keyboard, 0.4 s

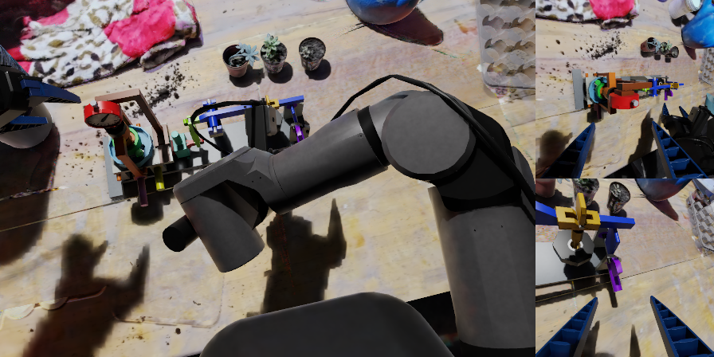R 54 729 279, 40 72 57, 88 -46 -4, 65. L -294 558 279, 43 83 36, 84 -52 19, 68. Camera 841, 0 95 31, 100 0 0

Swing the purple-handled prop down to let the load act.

R> a1 f19 w1 i5 q11 l15
